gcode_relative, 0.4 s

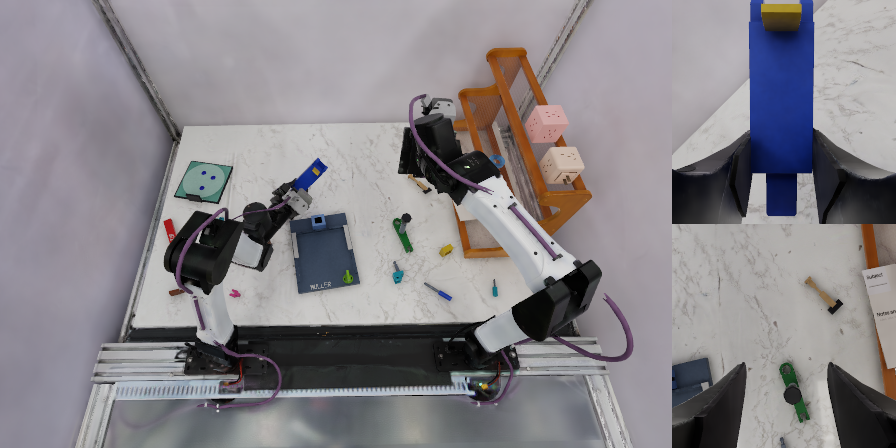R 385 -162 285, 83 -3 -56, -6 -100 -5, 56. L 433 131 123, 81 -58 4, -47 -70 -54, 38. Camera -167 28 953, 50 0 -87, -1 -100 -1

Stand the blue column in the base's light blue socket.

T1 G91 G1 X8.9 Y40.3 Z-21.2 A7.1 B7.1 C-1.9 S55.6
T2 G91 G1 X-0.3 Y-0.2 Z-0.6 A0.0 B-0.1 C0.2 S0.0
